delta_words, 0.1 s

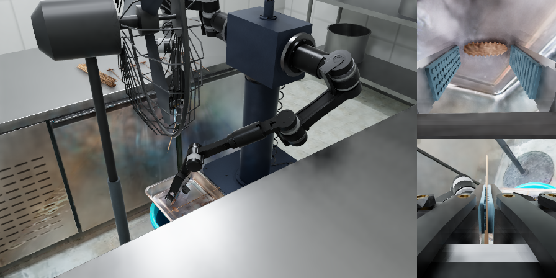R -126 781 1276, 5 61 -79, -66 61 44, 1. L -166 1179 1233, -33 93 16, -47 -2 -88, 54. Camera 1522, 0 56 83, 100 0 0

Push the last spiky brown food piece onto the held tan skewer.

R tipaway 0 close 1 L right 0 tipaway 0 close 11
